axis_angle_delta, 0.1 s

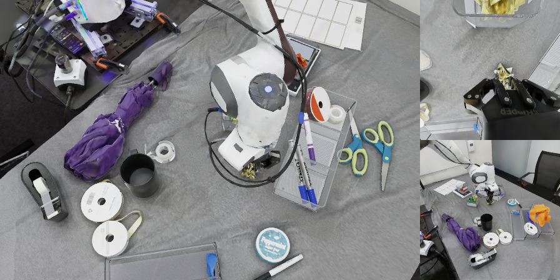R 674 -105 19, 0 0 -100, 79 61 0, 28. Camera 832 -431 847, -31 34 -89, 75 66 0

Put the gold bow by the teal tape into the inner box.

position: -0.2 0.0 2.6; rotation: -0.90 0.44 -0.07 0.3; gripper: 0.0
